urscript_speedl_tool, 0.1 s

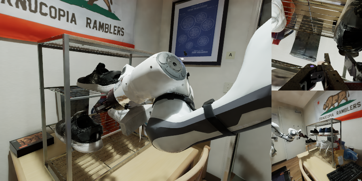R -117 161 501, -56 50 66, -66 22 -72, 31. Camera 541, 1 16 99, 100 -6 0

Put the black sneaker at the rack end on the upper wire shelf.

speedl(in_tool([0.022, 0.018, -0.012, -0.08, 0.09, 0.11]), a=5)
rq_move(149)
